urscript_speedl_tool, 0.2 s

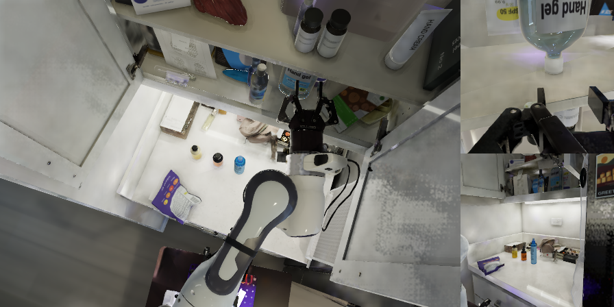R 185 677 379, 8 -14 99, -100 0 8, 49. Camera 1433, 0 95 30, 100 0 0

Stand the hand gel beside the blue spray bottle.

speedl(in_tool([-0.003, -0.005, 0.004, 0.00, 0.00, 0.00]), a=5)
rq_move(110)
